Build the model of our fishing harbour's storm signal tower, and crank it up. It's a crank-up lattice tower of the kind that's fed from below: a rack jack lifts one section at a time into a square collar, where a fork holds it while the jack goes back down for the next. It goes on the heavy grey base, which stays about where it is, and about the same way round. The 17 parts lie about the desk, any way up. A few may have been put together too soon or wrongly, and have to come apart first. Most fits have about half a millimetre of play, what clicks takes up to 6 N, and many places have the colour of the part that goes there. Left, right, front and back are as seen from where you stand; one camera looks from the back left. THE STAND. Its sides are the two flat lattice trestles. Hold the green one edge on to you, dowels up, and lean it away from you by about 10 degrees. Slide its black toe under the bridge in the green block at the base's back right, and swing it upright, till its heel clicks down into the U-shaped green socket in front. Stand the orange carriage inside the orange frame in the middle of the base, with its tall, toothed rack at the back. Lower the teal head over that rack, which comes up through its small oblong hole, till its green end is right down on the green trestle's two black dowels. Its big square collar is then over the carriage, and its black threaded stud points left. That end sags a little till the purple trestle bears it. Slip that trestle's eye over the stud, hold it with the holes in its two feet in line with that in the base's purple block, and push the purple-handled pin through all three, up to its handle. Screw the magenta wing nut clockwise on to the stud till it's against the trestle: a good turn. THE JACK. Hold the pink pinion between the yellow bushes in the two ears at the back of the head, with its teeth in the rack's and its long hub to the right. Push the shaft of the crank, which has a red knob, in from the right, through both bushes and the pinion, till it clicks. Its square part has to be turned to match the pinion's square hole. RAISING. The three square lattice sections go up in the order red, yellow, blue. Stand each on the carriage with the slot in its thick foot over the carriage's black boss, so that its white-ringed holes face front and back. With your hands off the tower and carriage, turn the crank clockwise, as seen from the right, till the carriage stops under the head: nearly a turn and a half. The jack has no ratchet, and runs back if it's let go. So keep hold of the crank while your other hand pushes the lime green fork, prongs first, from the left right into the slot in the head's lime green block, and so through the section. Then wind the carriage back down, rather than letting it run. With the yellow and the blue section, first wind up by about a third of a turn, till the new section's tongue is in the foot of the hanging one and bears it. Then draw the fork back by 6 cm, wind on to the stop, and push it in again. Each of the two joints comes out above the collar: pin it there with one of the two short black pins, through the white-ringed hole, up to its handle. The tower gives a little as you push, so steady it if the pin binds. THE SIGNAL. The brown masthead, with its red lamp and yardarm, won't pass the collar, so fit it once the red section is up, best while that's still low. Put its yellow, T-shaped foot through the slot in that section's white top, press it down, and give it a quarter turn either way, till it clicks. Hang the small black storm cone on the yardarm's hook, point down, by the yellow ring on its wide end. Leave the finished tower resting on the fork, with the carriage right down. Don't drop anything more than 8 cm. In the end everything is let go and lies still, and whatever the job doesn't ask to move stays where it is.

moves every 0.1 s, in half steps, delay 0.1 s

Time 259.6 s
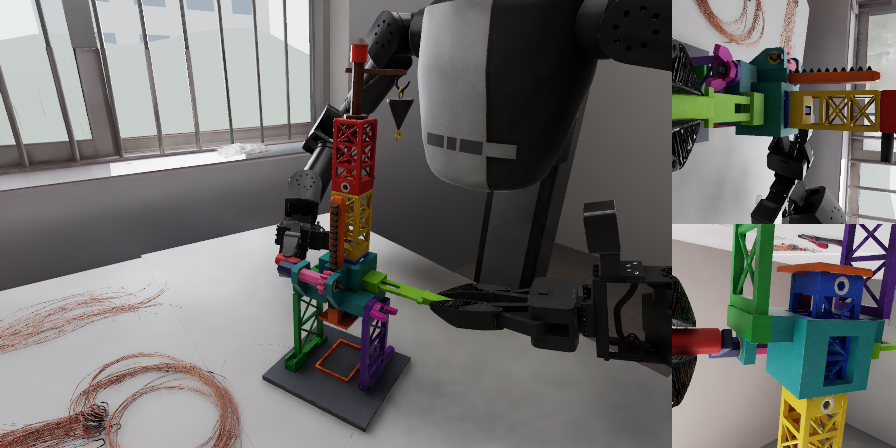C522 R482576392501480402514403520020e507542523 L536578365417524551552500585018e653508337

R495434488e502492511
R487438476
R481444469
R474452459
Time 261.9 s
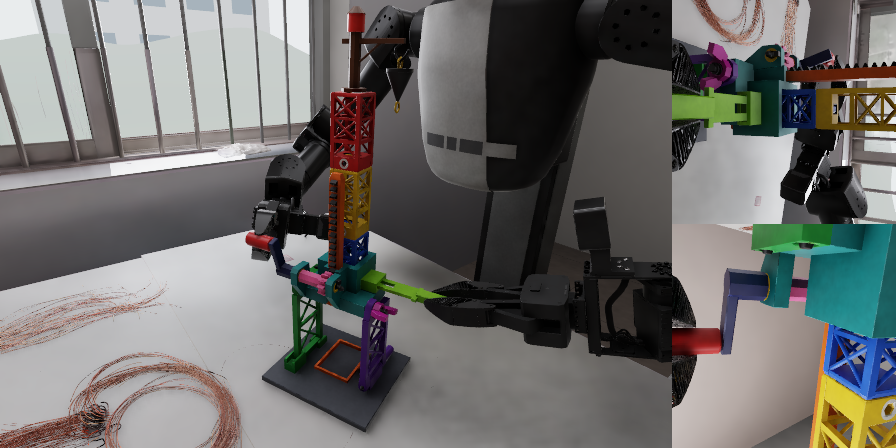C522 R473561378501478402514403521019e502544515 L534577366417525551552500585018e652508337

L488494508
L490494506
L490494506
L488496508
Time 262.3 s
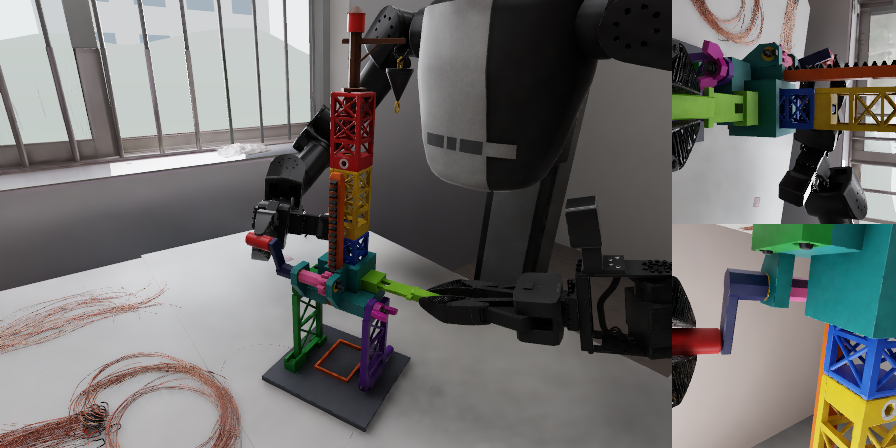C522 R473561378501478402514403521019e502544515 L532577367417525551552500585018e652509338

L488496508
L488494508
L490494506
L488496508
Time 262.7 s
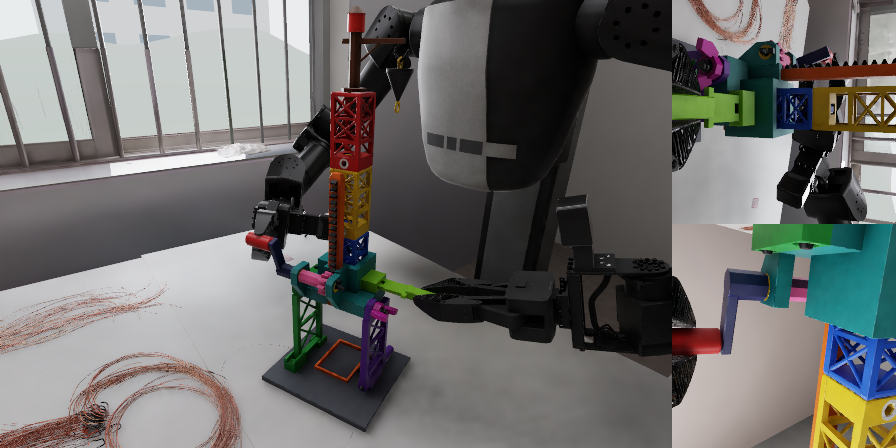C522 R473561378501478402514403521019e502544515 L531577368417525551552500585018e652511338

L488496508
L488494508
L490494506
L490496506
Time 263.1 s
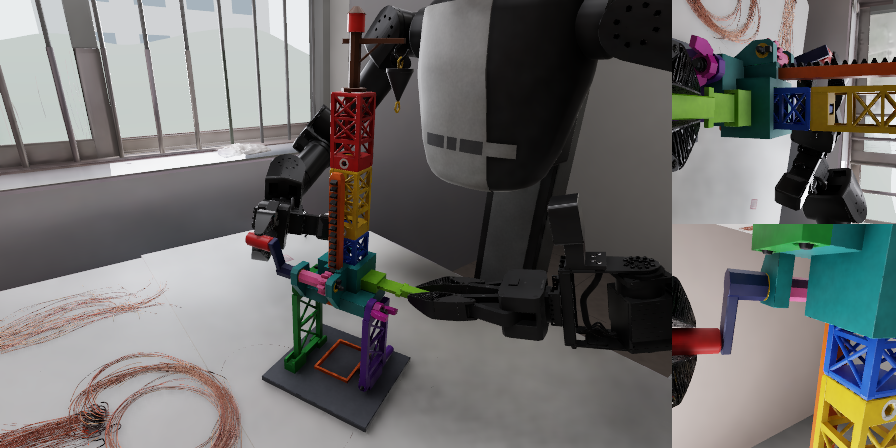C522 R473561378501478402514403521019e502544515 L529577370417525551552500585018e651512338

L488496508
L488496508
L490496506
L490496506
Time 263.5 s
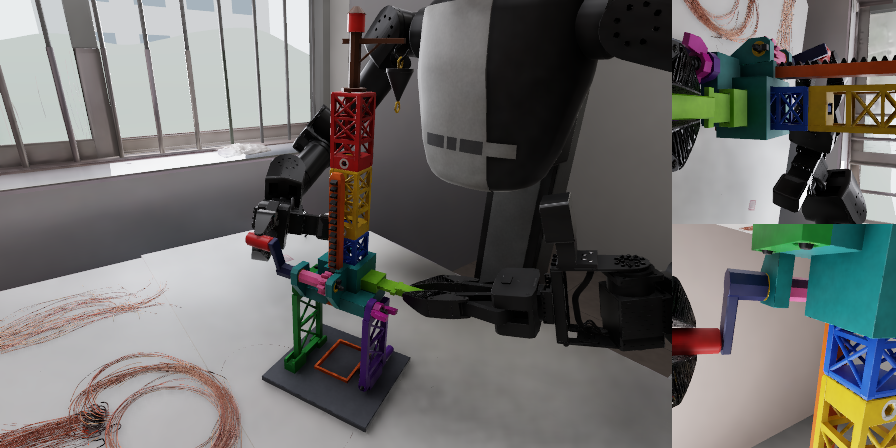C522 R473561378501478402514403521019e502544515 L527577371417524551552500585018e651514339

L488496508
L488496508
L490496506
L490496506
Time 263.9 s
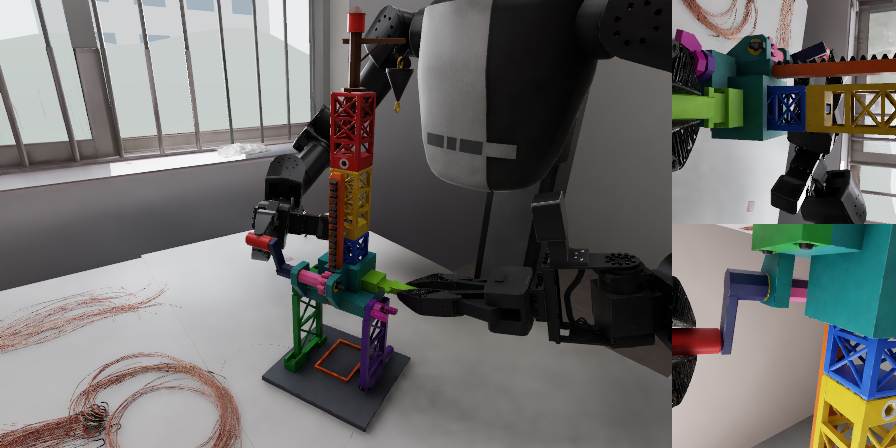C522 R473561378501478402514403521019e502544515 L525577372417524551552500585018e650515339

L488496508
L490496506
L490496506
L488496508
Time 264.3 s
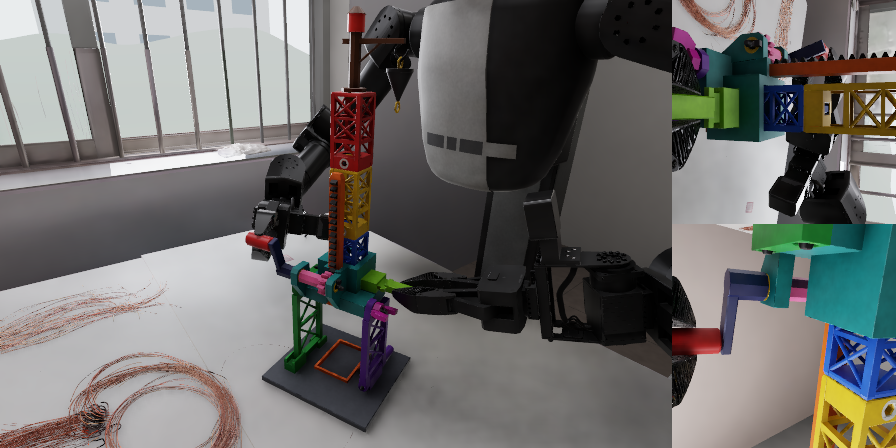C522 R473561378501478402514403521019e502544515 L524577373417525551552500585018e650516339

L488496508
L492496507
L495496504
L497496503
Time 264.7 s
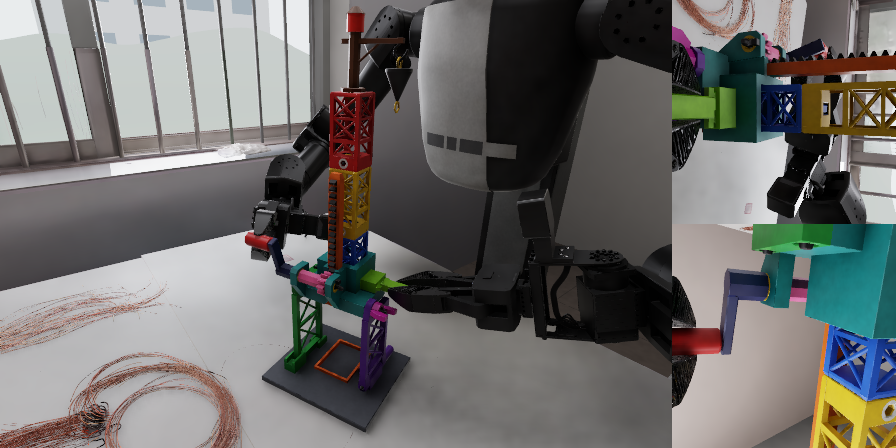C522 R473561378501478402514403521019e502544515 L522577373417525551552500585018e649517339

L497496503
L497496503
L497496503
L497496503
L497496503
L497496503
L498498501500500500514
L499500498500500500514
L499498498500500500511
L500498500500500500505
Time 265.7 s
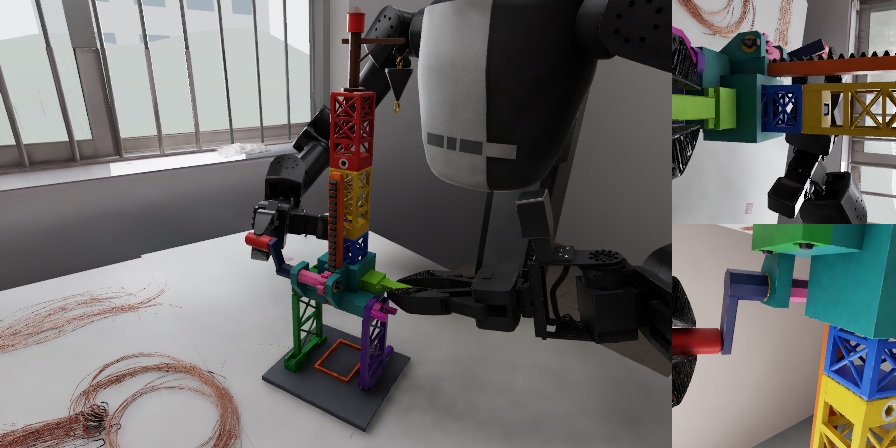C522 R473561378501478402514403521019e502544515 L522577373417525551552500585028e649517339

hold
hold
hold
R508496512 L512496492
R514490522 L524492485
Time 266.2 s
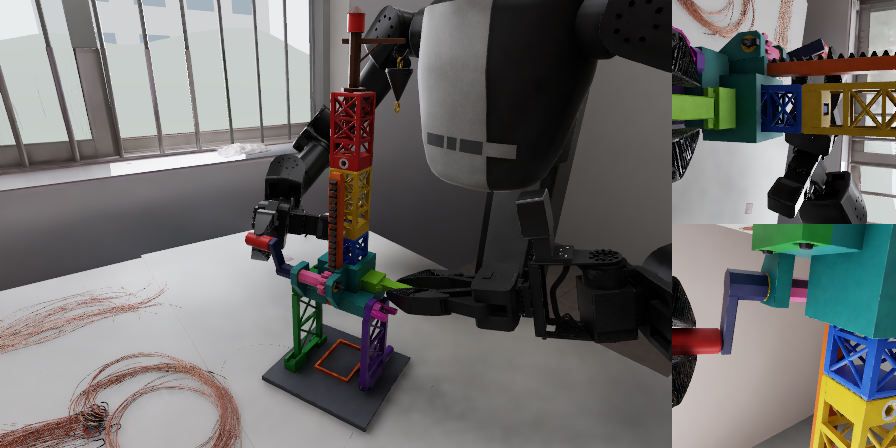C522 R473561378501479402514403521019e502543516 L523577373417525551552500585030e649516339

R522496537 L531492481
R525504544 L533492480
R525518544 L543496473
R523528541 L552498468497500497500
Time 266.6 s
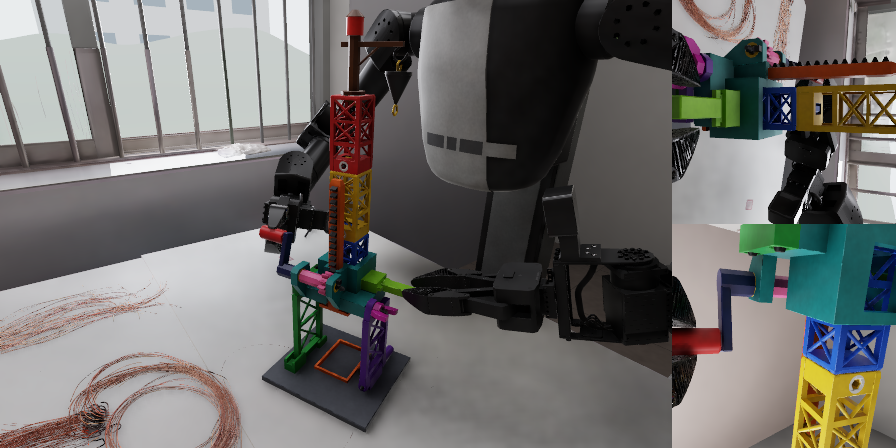C522 R478562385501479402514403521019e504541522 L529575370417524551552500585030e651510338

R518538532 L554510474499496496500
R512544526 L554516482500492497500
R506548513 L548522500502488496500
R500550503 L542520511500484497500
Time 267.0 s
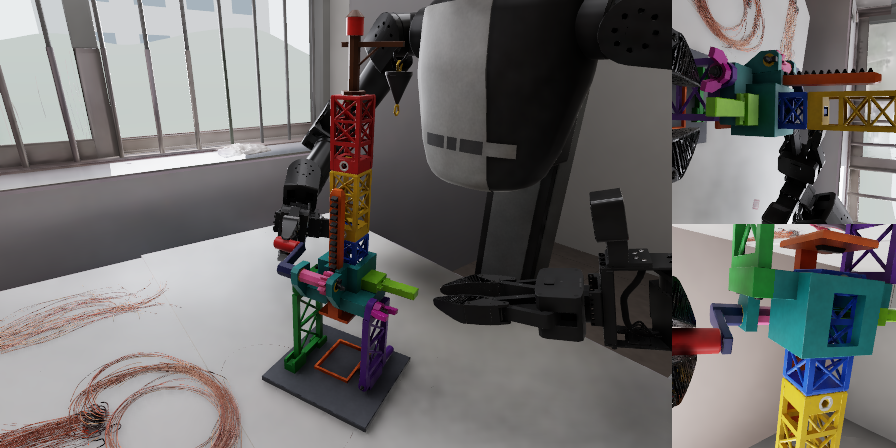C522 R481569391501479402514403521019e507541525 L537575365416525548550500587030e653503336

R492548491 L541510523499482496500
R487546482 L544504523499482493500
R481538472 L538496520499488493500
R477532464 L532496515499490493500
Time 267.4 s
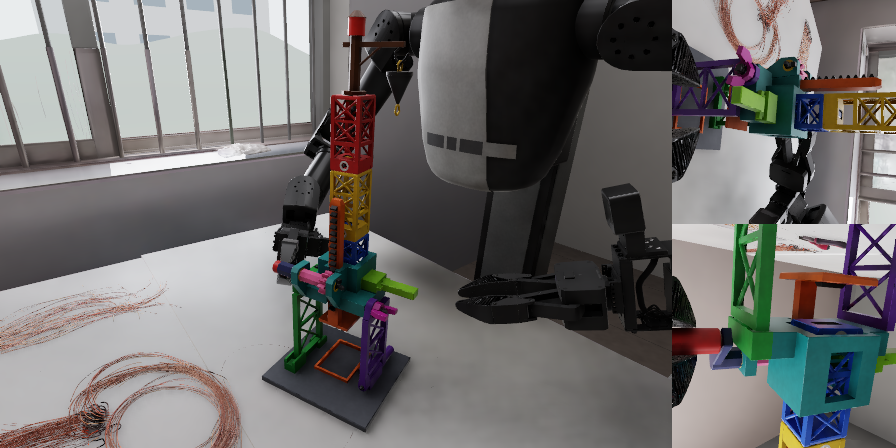C522 R480581389501479402514403521019e508546518 L546577367411529534536501593030e653495335

R472522458 L516496510499496496500
R470512454 L508498509
R470498454
R470488454
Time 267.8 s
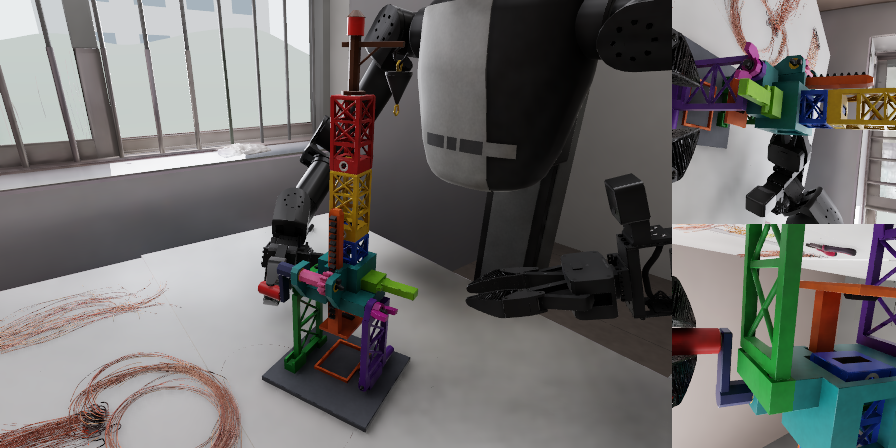C522 R475585381501479402514403521019e505549507 L549577368410531531533500594030e653491334

R472476458
R476466463
R481456472
R483448478
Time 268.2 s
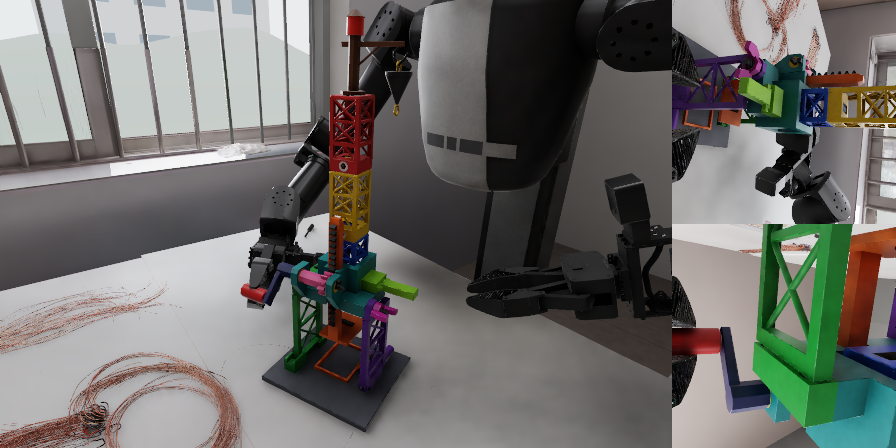C522 R470580373501479402514403521019e502548501 L549577368410531531533500594030e653491334

R491442489
R496436498
R503438513
R508442522
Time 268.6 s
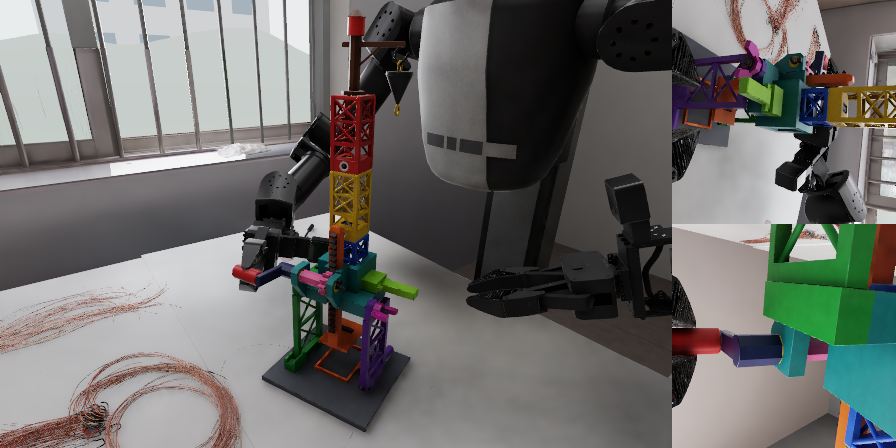C522 R469570371501480402514403520019e501547505 L549577369410531532533500594030e653491334

R516454531e517494546
R520460538e521494551
R524474546
R526486549
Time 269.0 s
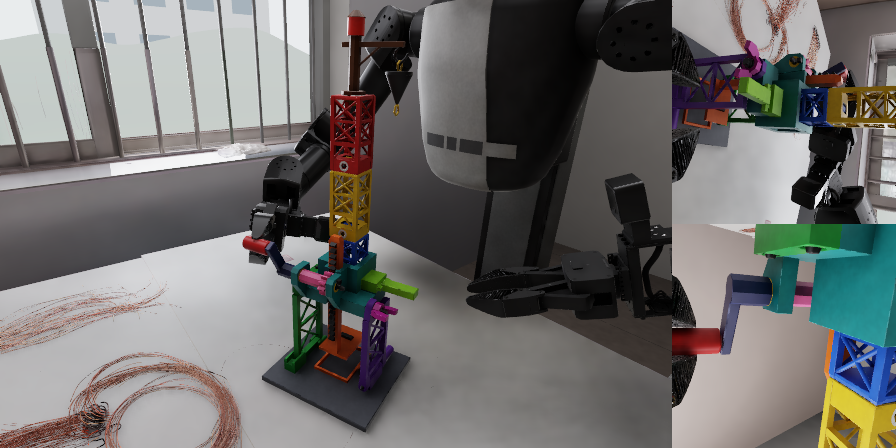C522 R473562377501479402514403521019e504545514 L549577369410531532533500594030e653491334

R526500549
R525512547
R523524541
R519534537
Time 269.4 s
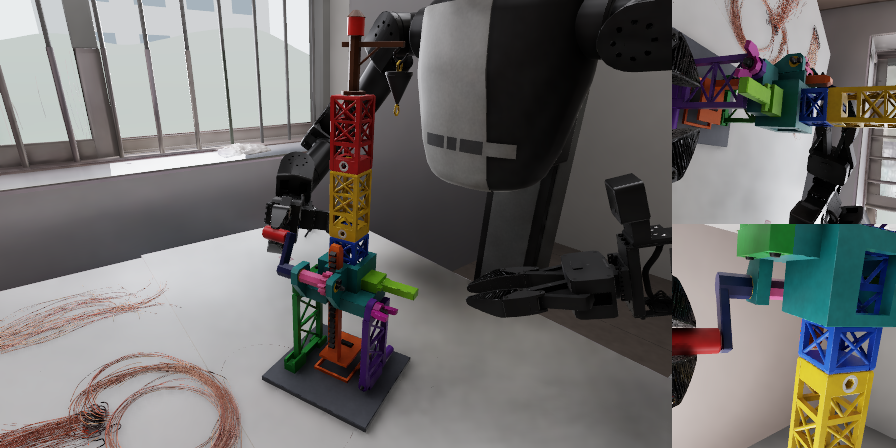C522 R478562385501479402514403521019e507543522 L549577369410531532533500594030e653491334

R511538525
R507538518
R501528507
R500520503
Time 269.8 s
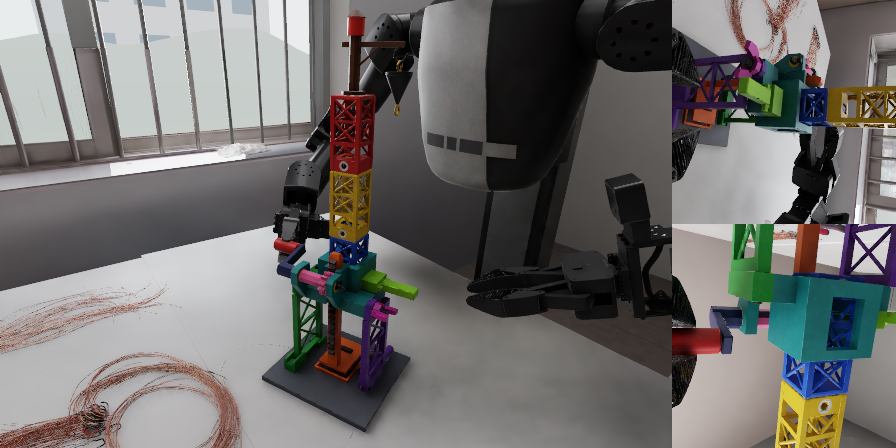C522 R481571391501479402514403521019e509543524 L549577369410531532533500594030e653491334

R497506500
R497498500
R497494500
R497494500
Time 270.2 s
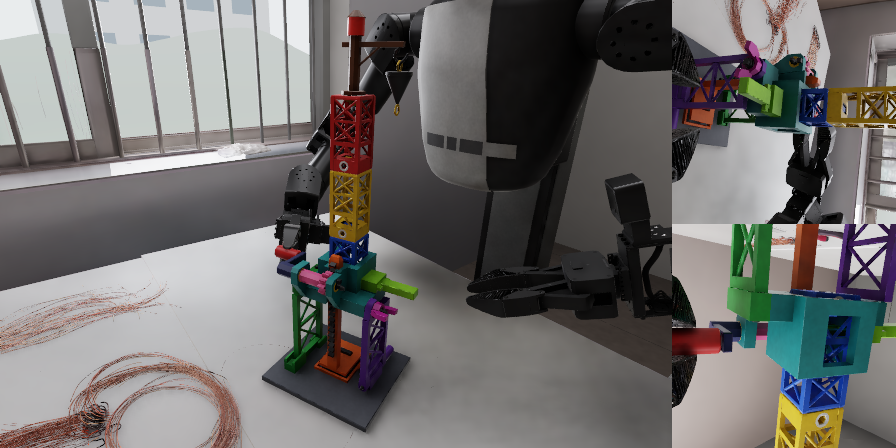C522 R482573391501480402514403520019e510544524 L549577369410531532533500594030e653491334

R497492500
R497492500
R499494498
R499494498
R499496498
R497496500
hold
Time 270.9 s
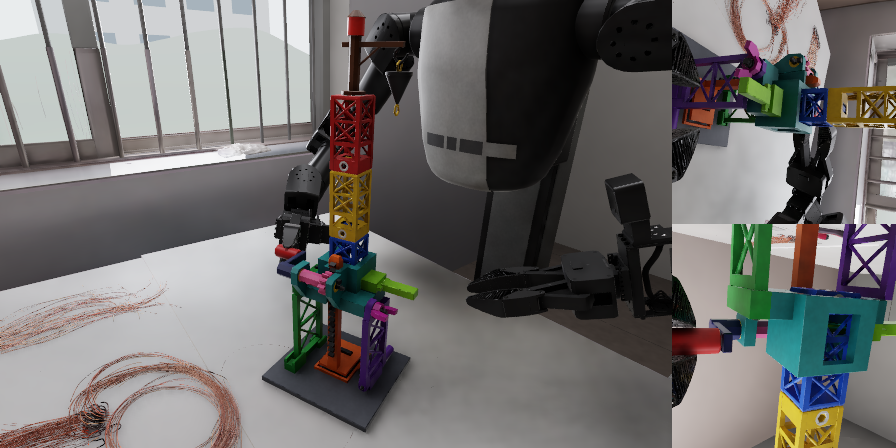C522 R482573391501479402514403521019e510544523 L549577369410531532533500594030e653491334

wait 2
R499508498
R500516500
R499524498
R497524497
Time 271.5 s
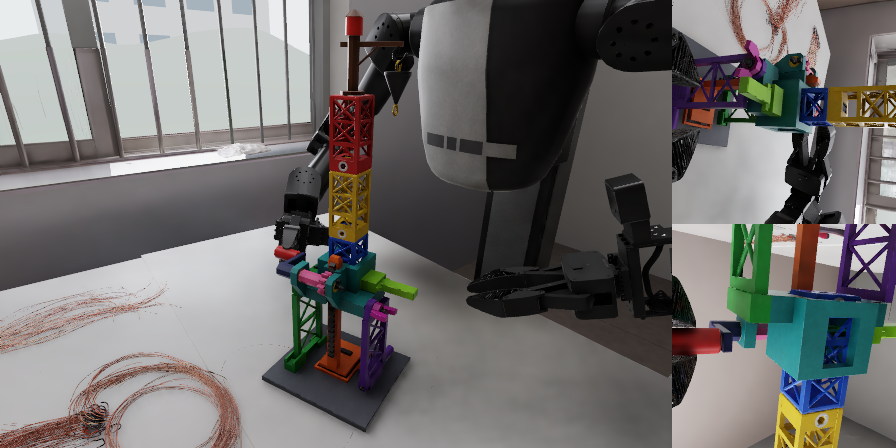C522 R481574391501478402514403522020e510544522 L549577369410531532533500594030e653491334

R496522495
R496522493
R496520493
R496516493
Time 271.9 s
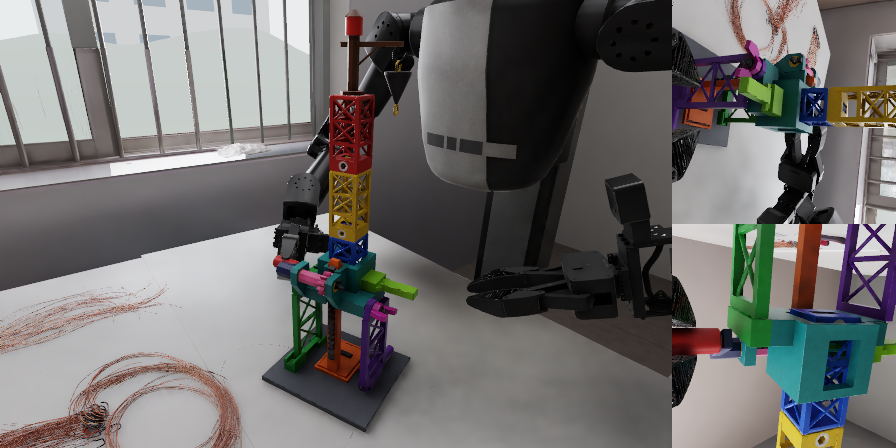C522 R481578390501478402514403521020e510546520 L549577369410531532533500594030e653491334

R496510495
R499504498
hold
hold
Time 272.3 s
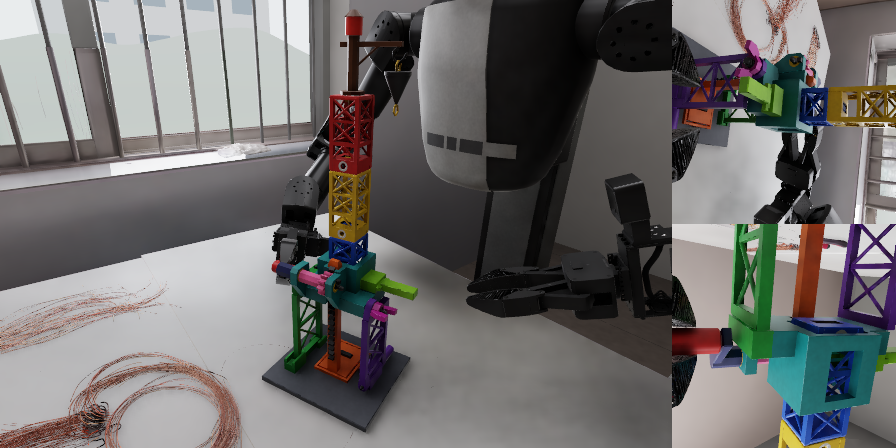C522 R480579390501479402514403521020e510547518 L549577369410531532533500594030e653491334

R498502501500500500514
R500502503500500500514
R500504503500500500511
R500506503500500500505
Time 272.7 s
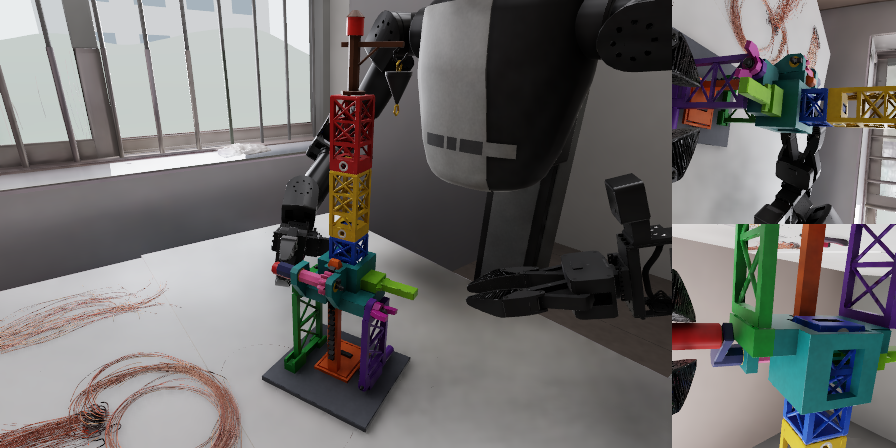C522 R480579390501478402514403522029e510546518 L549577369410531532533500594030e653491334

R500508518
R501510531
R501514541
R500514543
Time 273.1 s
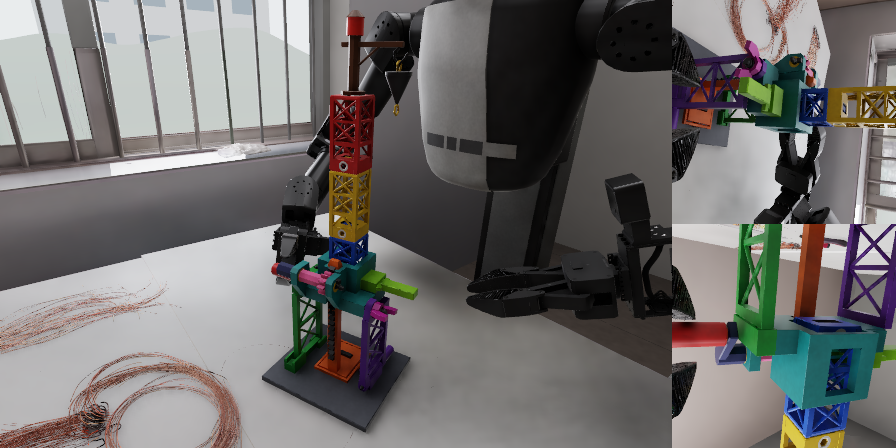C522 R480580394501478403514404522032e510545520 L549577369410531532533500594030e653491334

R500514545503502497500
R498514544505502493500
R499520562508506479500
R497526579511512467500
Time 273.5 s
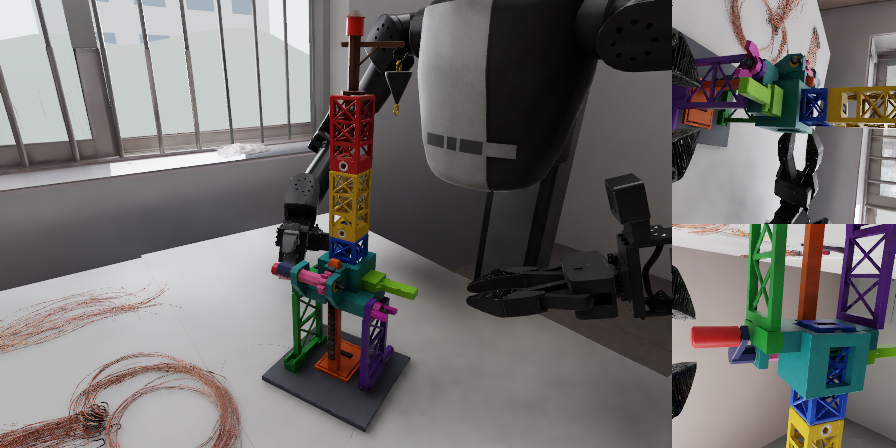C522 R479582401500479402512403521032e510543525 L549577369410531532533500594030e653491334

R501540605516514457500
R503544619519516449500
R503544628521518448500
R507542627519516449500
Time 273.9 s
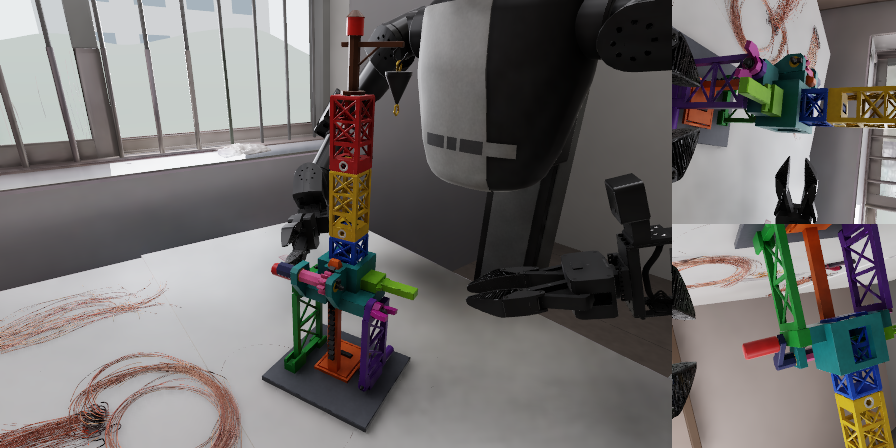C522 R477589424482493402480403511032e513531540 L549577369410531532533500594030e653491334

R510542627519516449500
R510542630520518450500
R514540629520516450500e485416534
R514536629520516453500e476418521
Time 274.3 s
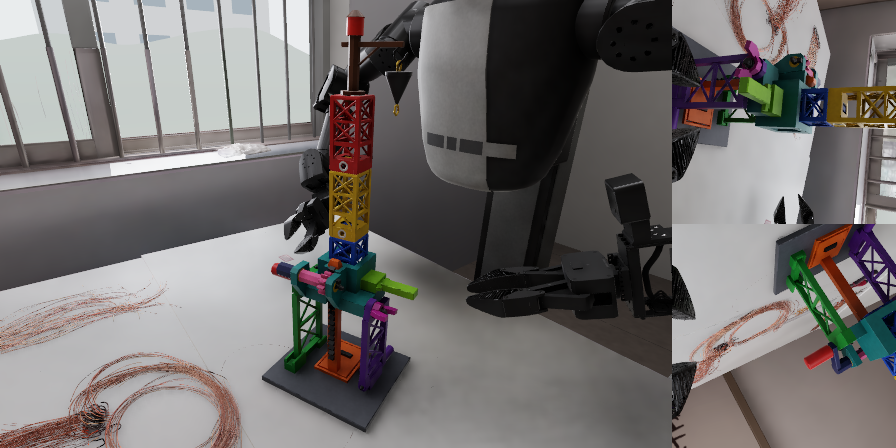C522 R477596449469514406446416505032e511515550 L549577369410531532533500594030e653491334

R511534631520518456500
R515534633519516454500
R518534633520516456500
R516534634521516457500
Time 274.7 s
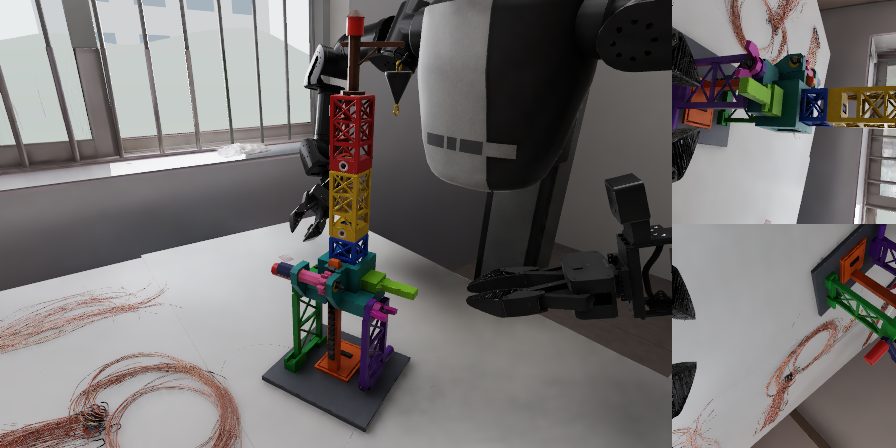C522 R478601475465536413422437506032e503500551 L549577369410531532533500594030e653491334

R525532635520516456500
R522530640520516456500
R520528639520516456500
R518524639520516459500
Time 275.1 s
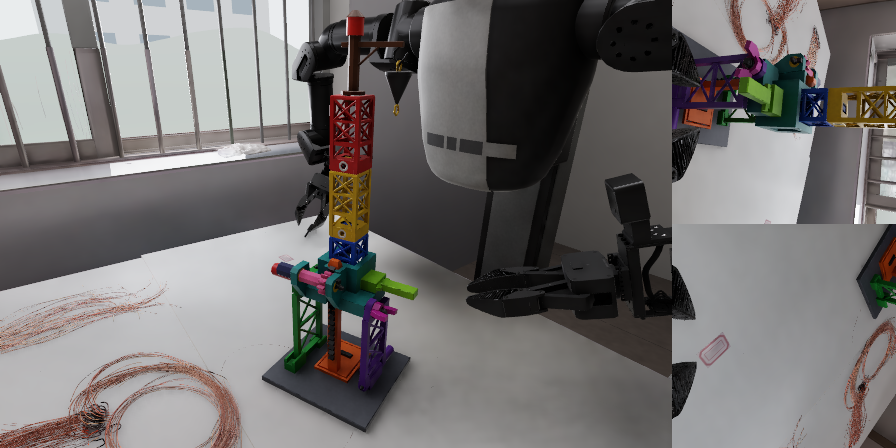C522 R481606501469556423407464511032e496494547 L549577369410531532533500594030e653491334

R519518632517514461500
R520516626517514464500
R517512607513514470500
R515508587512512474500
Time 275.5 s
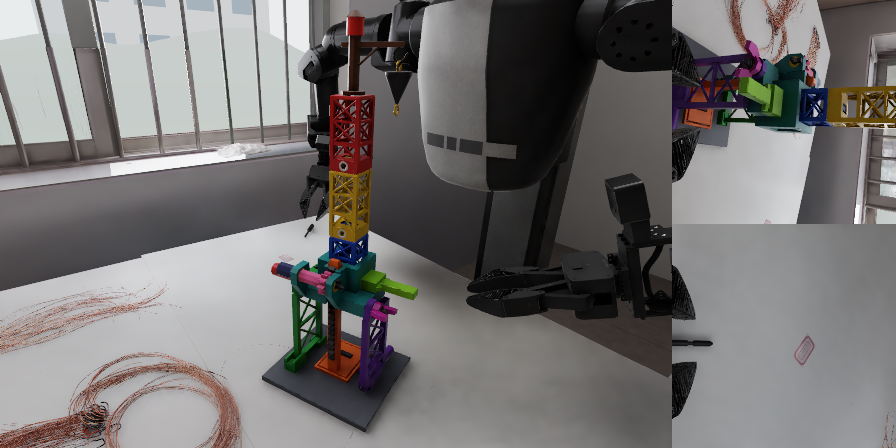C522 R483610526479571433403489520032e499495550 L549577369410531532533500594030e653491334

R513504560508508482500
R511502540505504488500
R507500520502502493500
R506500510
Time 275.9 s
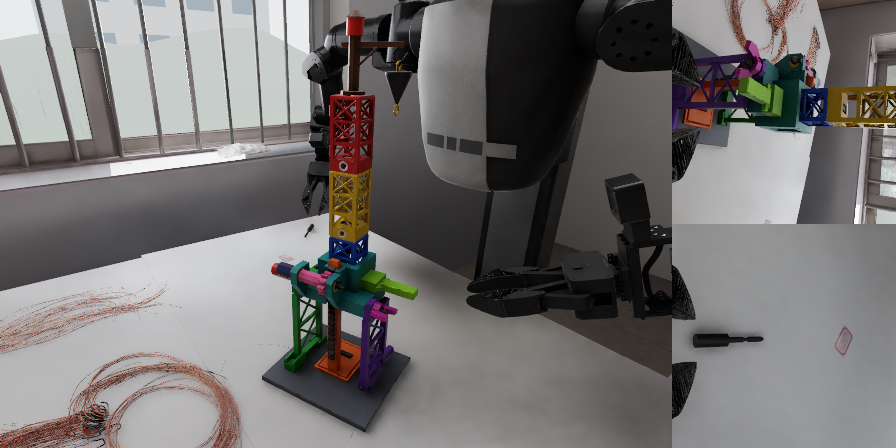C522 R485611537484576437403500525032e502494551 L549577369410531532533500594030e653491334

R504500505
R503500503
hold
hold
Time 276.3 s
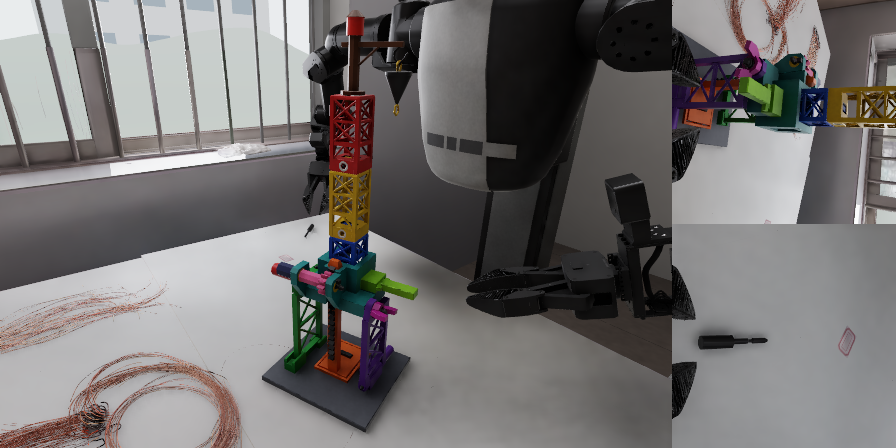C522 R485611537484577438403500525032e502494551 L549577369410531532533500594030e653491334

R496512490
R492524475
R487530461498498501500
R484532458
R485526465
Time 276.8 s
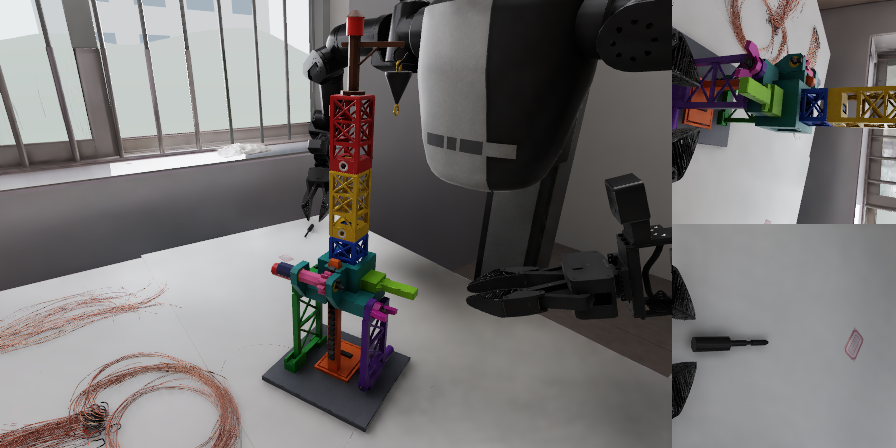C522 R485615534485578439403501524032e502495551 L549577369410531532533500594030e653491334

R486520469
R493510482498500501468
R494500490498500501468
R499500496498500501476
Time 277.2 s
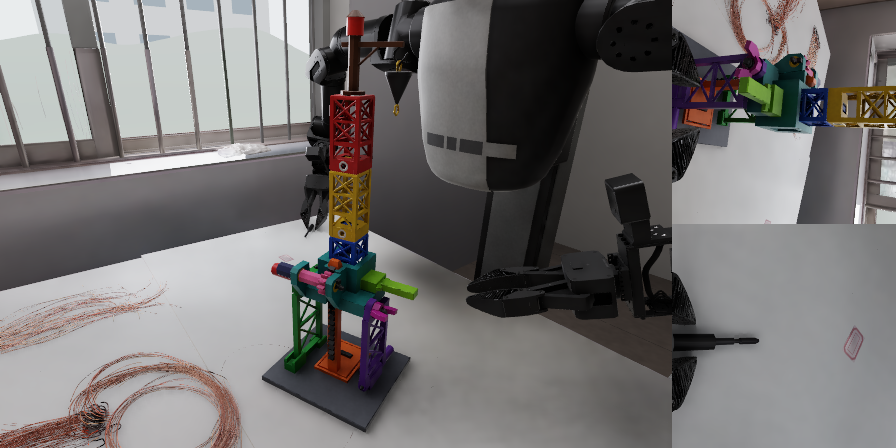C522 R483620530485577438403500524018e504497552 L549577369410531532533500594030e653491334

R499500496498500501488
R497500497500500500488
R496500498500500500488
hold
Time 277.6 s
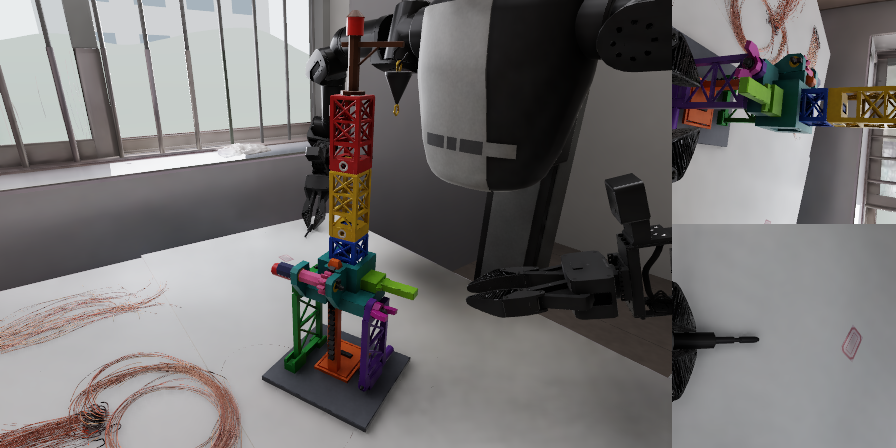C522 R483620529485577438403500524012e505497552 L549577369410531532533500594030e653491334

hold
hold
hold
R500484500
R500468500
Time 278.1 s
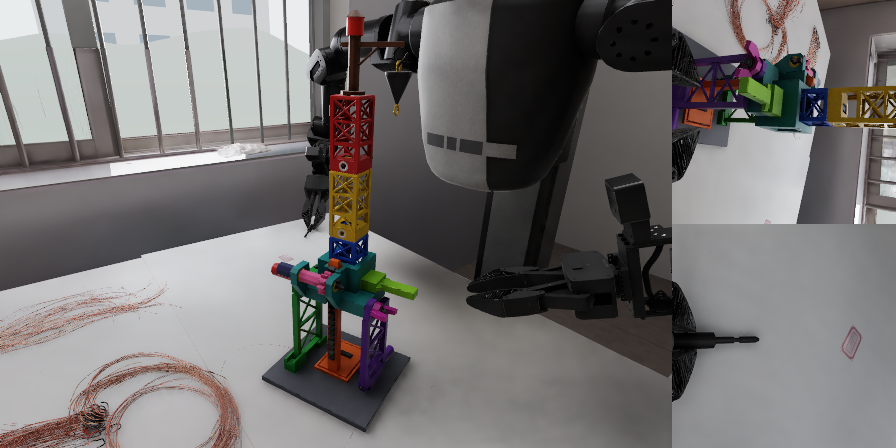C522 R482619529484577438403500524012e504496552 L549577369410531532533500594030e653491334

R511470491499500496490
R522480486498502491490
R530494450490504482490
R535504419482506473490
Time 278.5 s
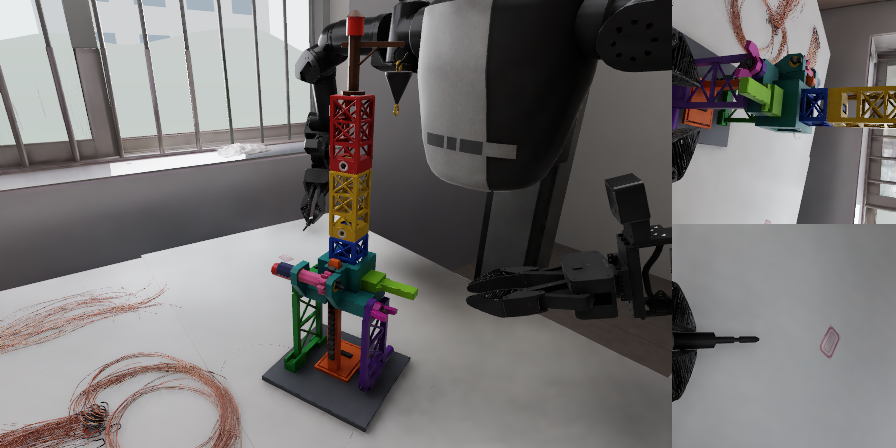C522 R483614525486575436403504525013e496494547 L549577369410531532533500594030e653491334

R533500386477508470490
R530492370474508470490
R532484363472506468490
R529476366472508468490
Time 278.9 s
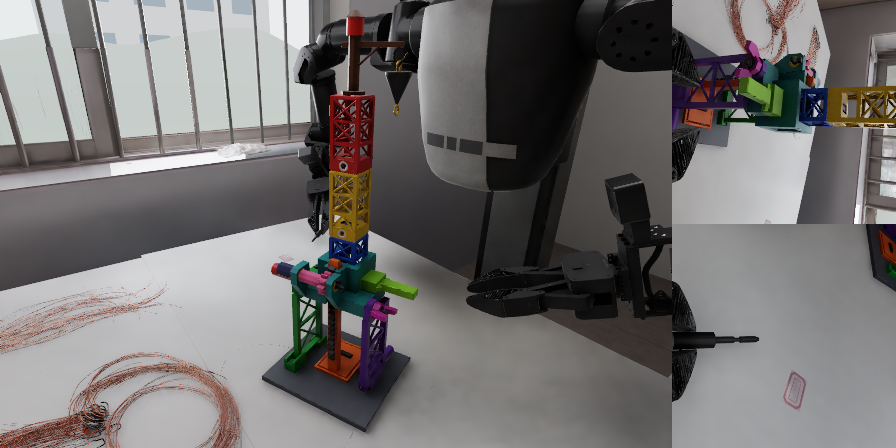C522 R492614503499567425408529527013e495494546 L549577369410531532533500594030e653491334

R529468366475508469490
R529462366477508467490
R530454367475506466490
R527448370475508466490
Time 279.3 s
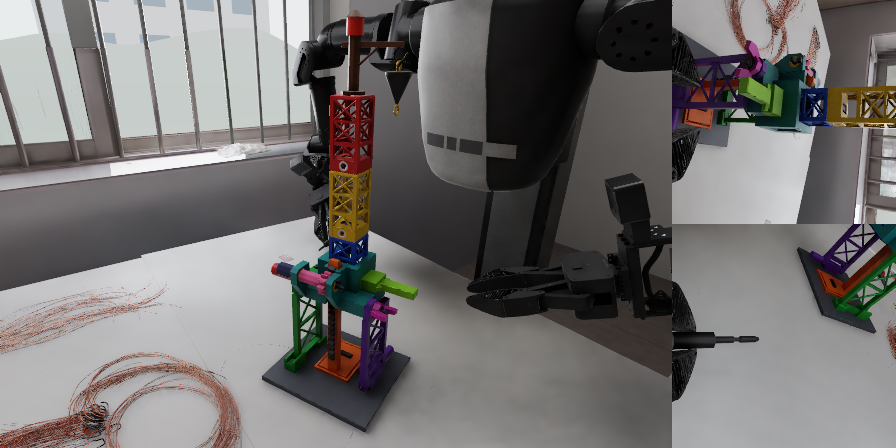C522 R499609477510552415421555525013e495495546 L549577369410531532533500594030e653491334

R527442373478508466490
R524436373478506466490
R525430377480506465490
R518422378481508466490
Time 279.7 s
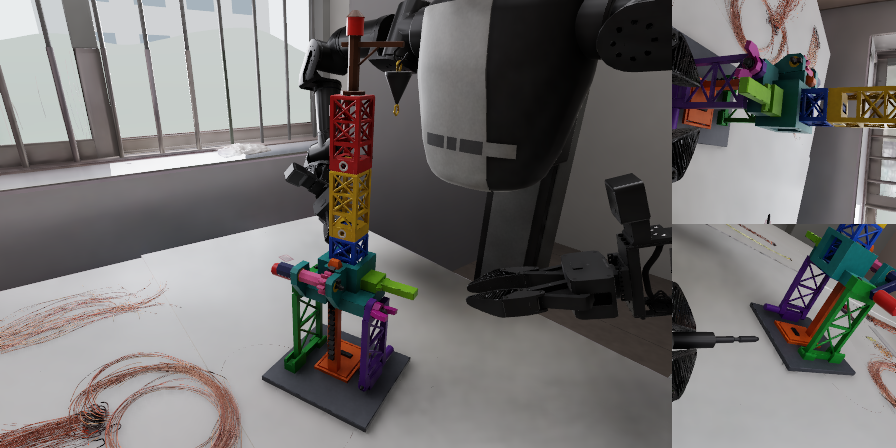C522 R506598453518537409440578519012e500498549 L549577369410531532533500594030e653491334

R522418382484506466490
R526418387484506463490
R530414391484504463490
R528410393485504465490
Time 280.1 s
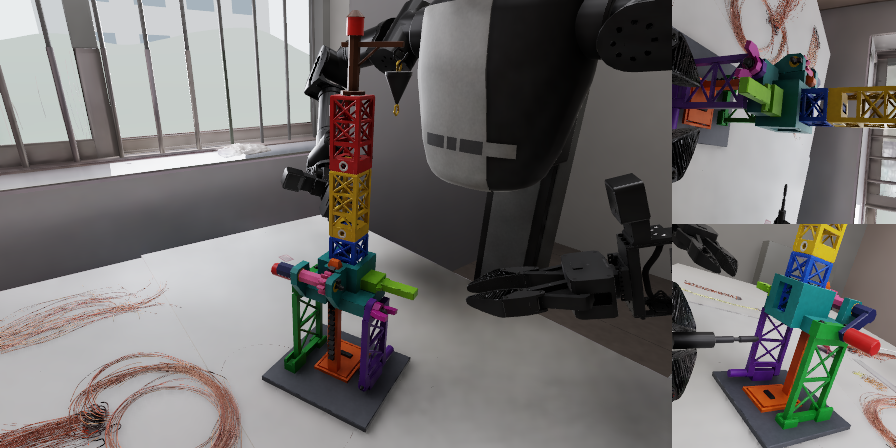C522 R512583430522522405464593513012e506506550 L549577369410531532533500594030e653491334

R528410398484502466490
R529412406484502466490e531574481
R522428422488502471490
R518436436489500478490
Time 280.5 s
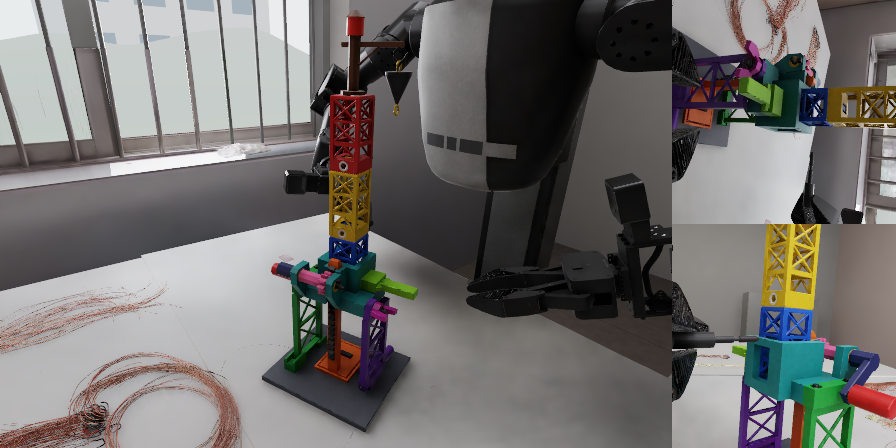C522 R517568412523509403486599506012e510518548 L549577369410531532533500594030e653491334

R513456457492500485490
R511468470495498488490
R508486485498498494490
R503494495
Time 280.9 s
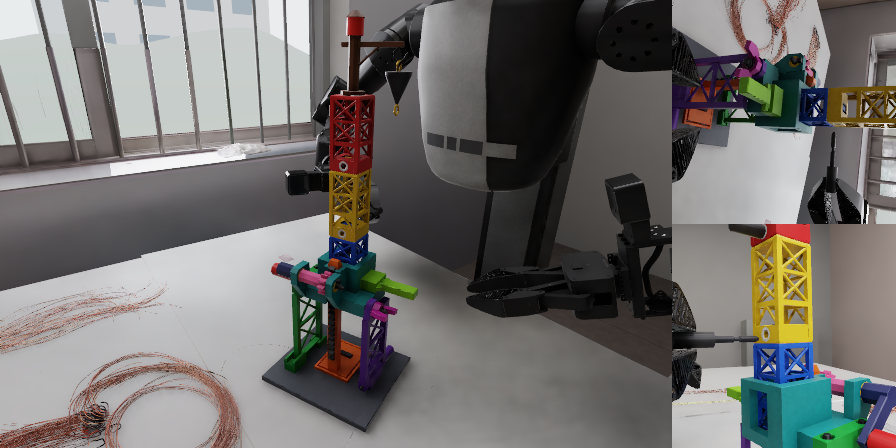C522 R520558402525501403499600501013e512526544 L549577369410531532533500594030e653491334

hold
hold
R500500497500498500490
R499500496500494500490
R495502494
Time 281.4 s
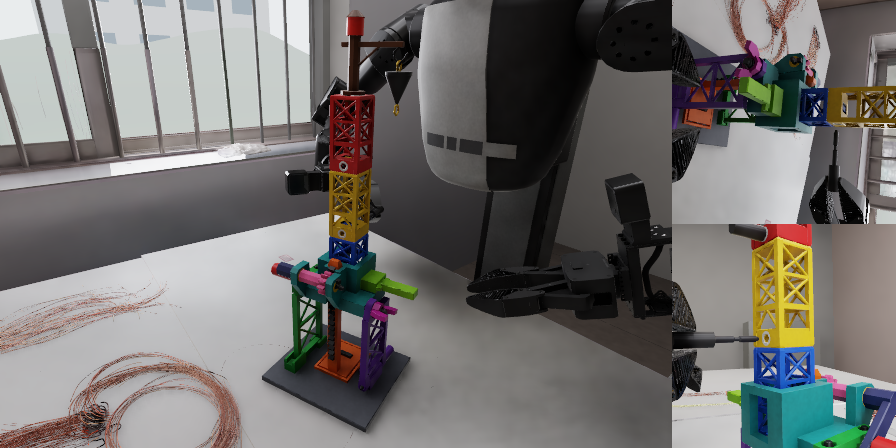C522 R520558402526500403499600500013e512527544 L549577369410531532533500594030e653491334

R492502491
R496500493
R496500493
R496502493
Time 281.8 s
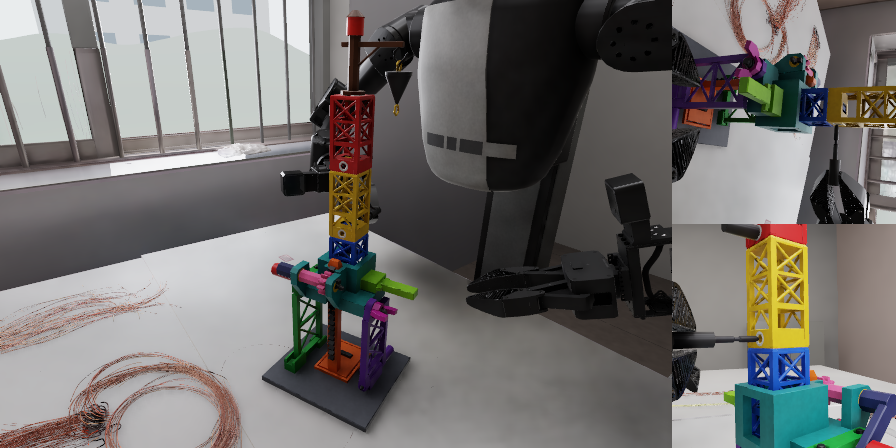C522 R519558400527500404499600500013e511528542 L549577369410531532533500594030e653491334

R495502491
R495500491
R498500491
R498502491
